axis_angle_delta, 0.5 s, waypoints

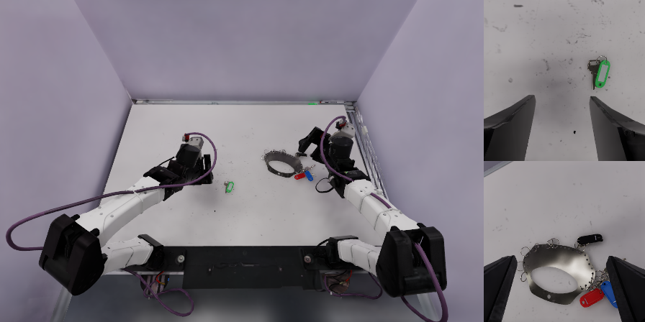R 370 -261 165, 91 2 -41, -16 -90 -40, 92. L 275 148 112, 62 -23 -75, -9 -97 22, 58. Camera -110 11 854, 52 -1 -86, -1 -100 0

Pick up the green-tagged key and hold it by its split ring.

left position: -0.8 -5.4 -3.3; rotation: 0.63 0.08 -0.77 14.8; gripper: 4.7
